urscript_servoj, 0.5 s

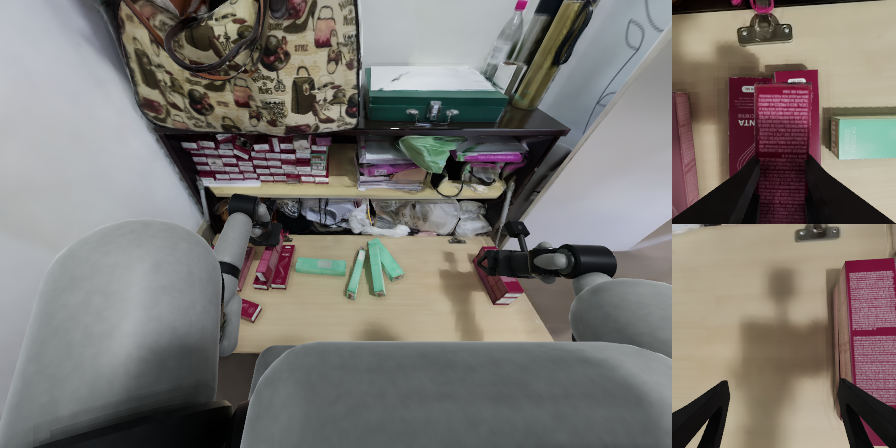R joints 22 38 30 -125 34 70 -16, 448 -382 158, 55 10 -83, 0 -99 -12, 69. L joints -8 20 0 -97 11 77 -15, 557 270 125, 36 -9 -93, -11 -99 6, 24. Torso joints 11. Base. Camera 65 61 719, 70 0 -72, 0 -100 0
servoj([0.3858, 0.6580, 0.5217, -2.1891, 0.5990, 1.2179, -0.2857]) # right
rq_move(59) # right
servoj([-0.1423, 0.3404, 0.0054, -1.6874, 0.1861, 1.3409, -0.2559]) # left
rq_move(188) # left
set_torso([0.011])
set_base([0.000, 0.000, 0.0000])

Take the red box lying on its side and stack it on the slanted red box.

servoj([0.3988, 0.5243, 0.4910, -2.2980, 0.6386, 1.2895, -0.2128]) # right
rq_move(56) # right
servoj([-0.1009, 0.2324, 0.0088, -1.7570, 0.2151, 1.3807, -0.2181]) # left
rq_move(203) # left
set_base([0.000, 0.000, -0.0005])
